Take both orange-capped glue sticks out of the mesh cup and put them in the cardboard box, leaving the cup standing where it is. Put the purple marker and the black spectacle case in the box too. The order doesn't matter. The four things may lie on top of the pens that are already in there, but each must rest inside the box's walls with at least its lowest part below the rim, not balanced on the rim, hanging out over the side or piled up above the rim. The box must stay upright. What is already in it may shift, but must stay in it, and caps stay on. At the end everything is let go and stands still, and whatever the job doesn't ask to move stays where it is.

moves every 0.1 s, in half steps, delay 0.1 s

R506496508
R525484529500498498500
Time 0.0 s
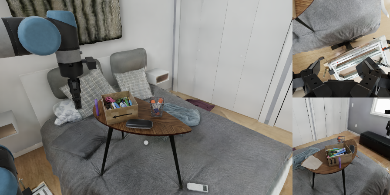C526 R433573386499600499541499409085

R549468560502494498500
R576456593502492496500
R597452626502490496500
R613458655502488496500
R623472677502488496500
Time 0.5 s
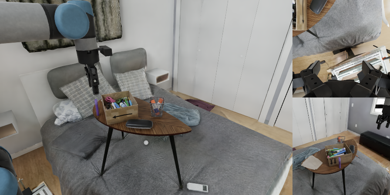C526 R448565404501600500546500411085

R624492691502486496500
R620514699502486494500
R612534699502486494500
R596552688502488496500
R579562670502488496500
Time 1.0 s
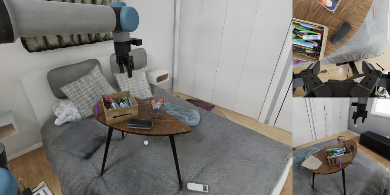C526 R475565447505600503554500416085

R560564643502490498500
R541556608502492498500
R523540567
R509522530
R502510508
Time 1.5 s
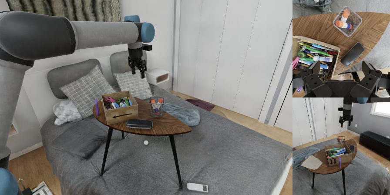C526 R486576473507600505559500419085

R498506500
R498506500
R498506500
R498504500
R498504500
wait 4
R506510504502500500500
R527532517508500500500
R559564535516500499500
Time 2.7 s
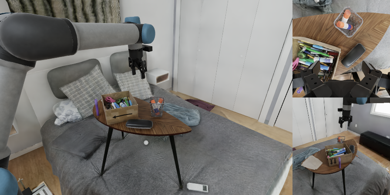C526 R487577474507600506559501420085

R586592546524498499500
R604610549528498497500
R608616543530496497500
R607612533530498495500
R595600520528496495500
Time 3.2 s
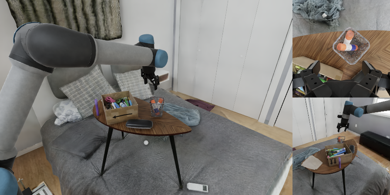C526 R506598484508596525561515422085

R576578511522498495500
R550552504514498497500
R522524501506500498500
R508506498
hold
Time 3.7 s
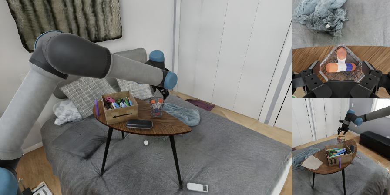C526 R519612487510592538563524426085

hold
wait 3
R502502498500500500460
R500504498500502500460
R498504498500502500460
R496506500500502500461
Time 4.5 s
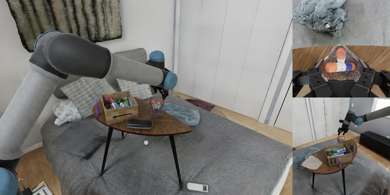C526 R519612486510592538562524425061

R496504500500502498476
R496504502500502498486
R496504500
R496502502502502500500
R496508502
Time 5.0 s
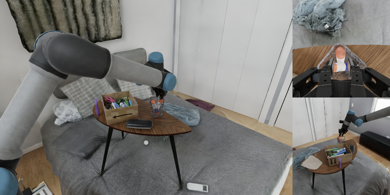C526 R518614486511592537561523425029

R494512504
R494516504
R494518504
R496514504
R496514504
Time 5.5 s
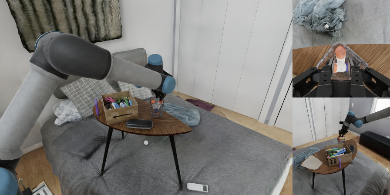C526 R518616487512592538561524424029

R496514504
R498516504
R498514506
R500514506
R500510506
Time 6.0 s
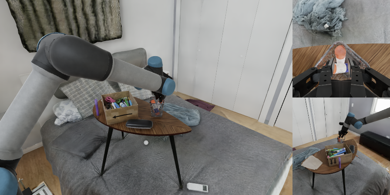C526 R517619487511592538561524424029

R502508506
R502506508
R502506508
R502504506
R502504506
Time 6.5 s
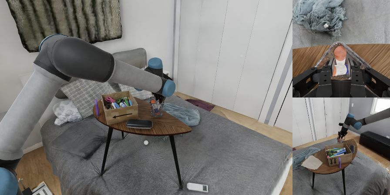C526 R518621488511592538561524424029

R502504506
R502504506
R502502506
R502502506
R502502506
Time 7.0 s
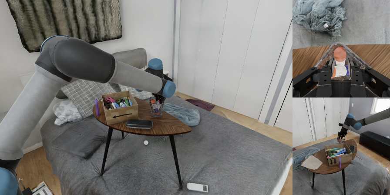C526 R518622488511592538561524424029

R502500506
R504500508
R504500508
R502500506
R502500504
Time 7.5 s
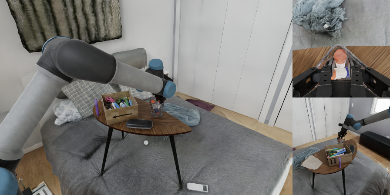C526 R519623489511592538561524424029

R502498506
R504498506
R502498504
hold
hold
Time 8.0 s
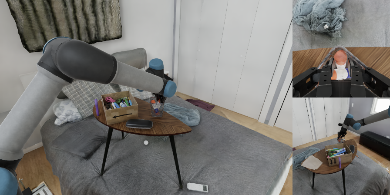C526 R519623490511592538561524424029

hold
R500500502500500500471
R500500502500500500471
R500500502500500500473
R498502500498500500476
R498502500500500500476
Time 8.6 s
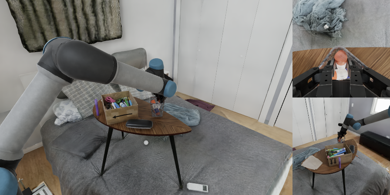C526 R519622490512592538561524424024

R498500500500500500476
hold
hold
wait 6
R498494498497500484490
R498486496493500470490
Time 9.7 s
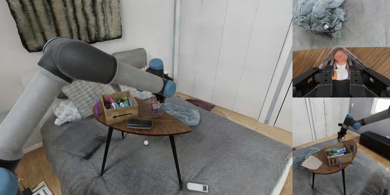C526 R519622490512592538561523424024

R496470498490500458490
R496460500490500458490
R492444502492500462490
R492434502493500466490
R486412499497500480490
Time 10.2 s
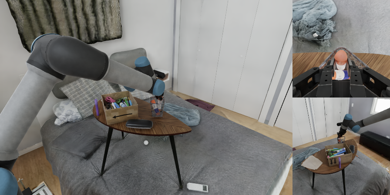C526 R518616490538587531564499423024

R480400495500500490490
R474392493
R474392495502500500490
R470418499503512512490
R468438503505522522490
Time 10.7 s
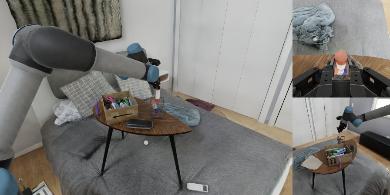C526 R514597489543585530563495423024

R464458504509528530490
R464456506509528530490
R464458506509528532490
R466456507509530530490
R466456505509528530490
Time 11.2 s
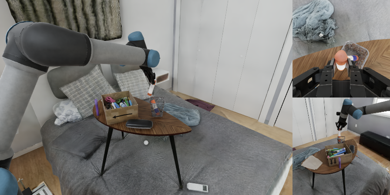C526 R506589490528592526545512411024

R466456505509528530490
R466456505509528532490
R466456505509530532490
R466456505507530530490
R468456505507528530490
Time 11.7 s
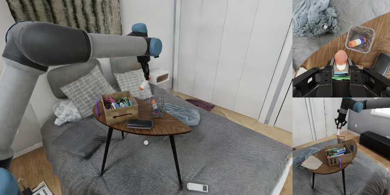C526 R497582491510596527519525405024

R468456505509528530490
R468458505509528530490
R480468501505520520490
R492480500504508508490
R502488498
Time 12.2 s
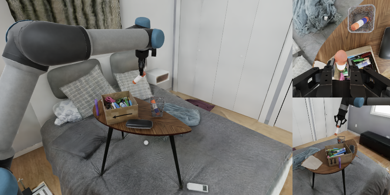C526 R490575492495595530495530405024

R502490500
R504490500
R504490498
R502492498
R500496500
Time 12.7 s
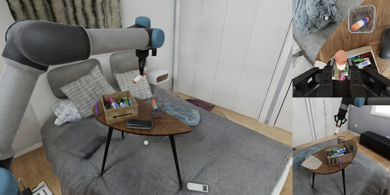C526 R491574492495595531495531405024

hold
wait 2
R498508504500504502490
R489530512504510508490
R477562523509522518490
R461594530513532531490
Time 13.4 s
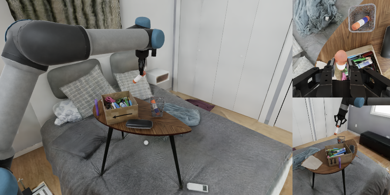C526 R490576493494594533491533406024

R447614534514540539490
R435626529514544547490
R425630521512544551490
R415624510510544554490
R412614498508540554490
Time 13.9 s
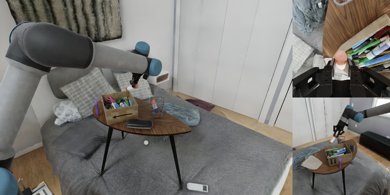C526 R476600499478585548452533419024

R414598490506538552490
R423580485504530546490
R439560485500524536490
R458540488499514522490
R480522493500506510490
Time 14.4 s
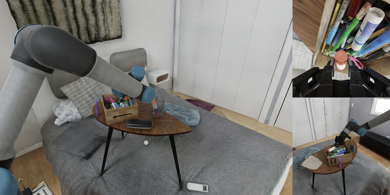C526 R460618497463572559425515435024

R494512496
R498508498
R498508500
R498508500
R498508500
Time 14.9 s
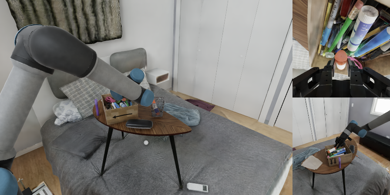C526 R458619497462571559424513436024

R500504500
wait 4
R500502500
R500504500
R500506500
R500506500
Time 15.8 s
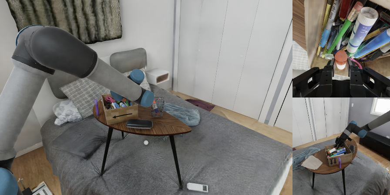C526 R458620497462571559424513436024

R500506498
R500506498
R500506498
R500506500
R500506500
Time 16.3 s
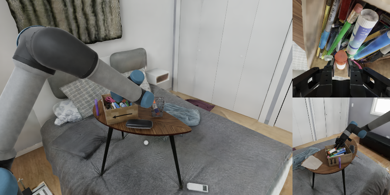C526 R458621497462571559424513436024

R500506500
R500506498
R500506498
R500506498
R500508500
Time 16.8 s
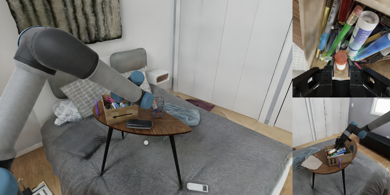C526 R458622497462571559424513436024

R500506500
R500506500
R500504498
R500506498
R500508498
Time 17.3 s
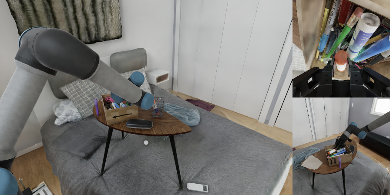C526 R458623497462571559424513436024

R500508500
R500500500
R500500500
R500498500
hold
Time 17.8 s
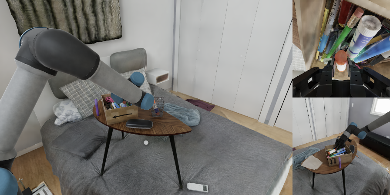C526 R458623497462571559424513436024

hold
hold
R500498500500500500514
R500498500500500500512
R500498500500500500512
R500500500500500500506
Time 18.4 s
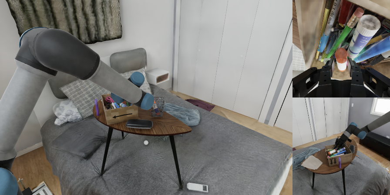C526 R458623497462571559424513436033

hold
hold
hold
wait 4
R500466500
R500432500
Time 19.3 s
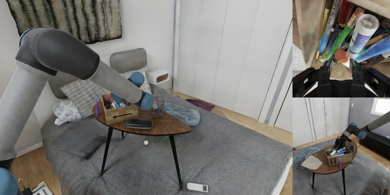C526 R458623497462571559424512436035

R512416499492500496493
R522428497482500493493
R520458497484500493494
R510478498492500498500
R500494500
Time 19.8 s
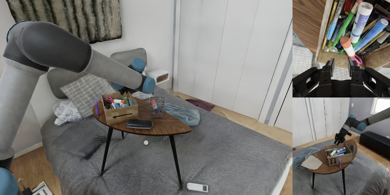C526 R461610496464577553424509435029

R500494502
R500496500
R502496500
hold
hold
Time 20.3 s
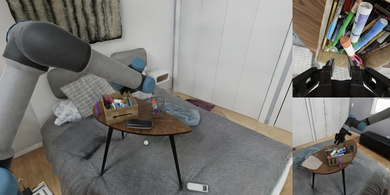C526 R461610496464577553424509435029

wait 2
R510500502
R538504508494500498500
R574508511486502493500
R610516511476502491500
R632518504470504491500
R646520494466502491500
R647516482466500491500
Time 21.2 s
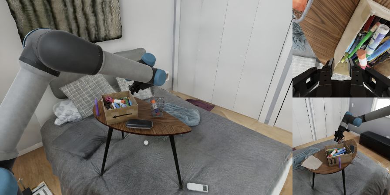C526 R481611498469585542424504435029

R639514470466498493500
R622512459468498495500
R600510456470498495500
R576508461476498495500
R547508472484498497500
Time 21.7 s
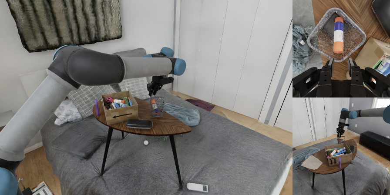C526 R509612491474595520425493435029

R521508485492500500500
R506510494
R502508500
R500508500
R500508498
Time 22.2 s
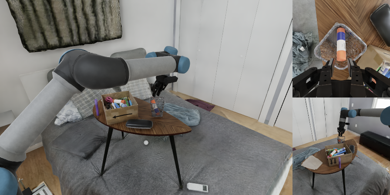C526 R513611489475596515425491435029

R500510498
R500506500
R500504500
hold
hold
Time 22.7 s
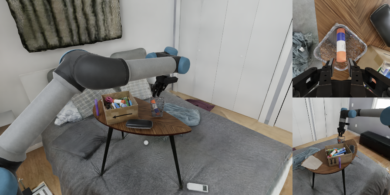C526 R513612489475596515425490435029

R500510500500498500500
R500516498500496502500
R500524498500494502500
R500524496500494500500
R500524496
R500522496
R500510498
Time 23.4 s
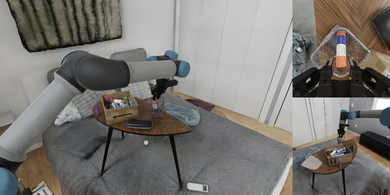C526 R513618488474596514427490432029

R500510498
R500512496
R502514496
R502510498
R502510498
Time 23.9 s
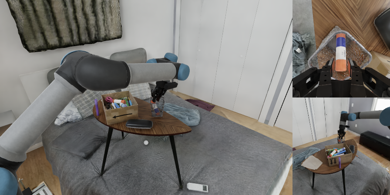C526 R513621487474596514427490432029

R500512498
R500510498
R500508500
R498510500
R498512500
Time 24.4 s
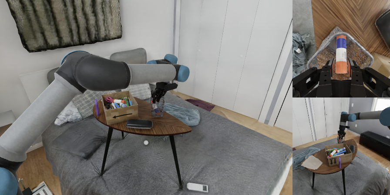C526 R513622487474596514427490432029

R498508500
R498506500
R496508500
R496508502
R496506502
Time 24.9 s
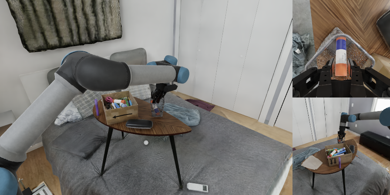C526 R513624487474596514427490432029

R498506502
R498506502
R496504504
R496504504
R496506504
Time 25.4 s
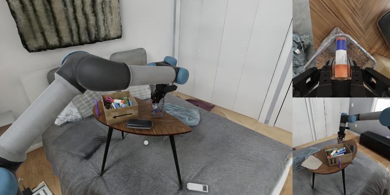C526 R512625487474596514427490432029

R496506502
R494504504
R494502504
R494500506
R496500504
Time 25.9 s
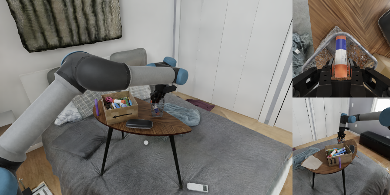C526 R512626488474596514427490432029

R498500504
hold
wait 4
R500500500500500500471
R500500500500500500471
R500500500500500500473
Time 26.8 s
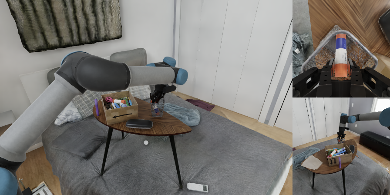C526 R511626488474596514427490432026

R500500500500500500476
R500500500500500500476
R500500500500500500476
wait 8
R504492498506500502490
R508484494512500503490
R510466492518500503490
R508454490520500501490
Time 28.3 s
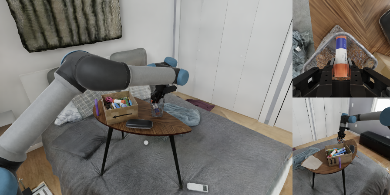C526 R512625488473595518427492432024

R496432492516500501490
R484420489512500501490
R468406491506500500490
R460402490
R456404492498500498490
